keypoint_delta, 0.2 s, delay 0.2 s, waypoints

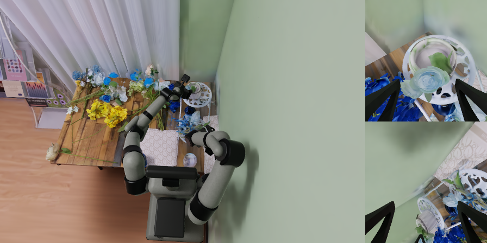R 162 1041 465, 56 64 53, -58 76 -29, 89. L 44 1066 801, 48 62 62, 79 1 -62, 78. Camera 1362, 1 89 46, 100 -2 0

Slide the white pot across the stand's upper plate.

R500499499502497503496504500 L504500502469499525531501475
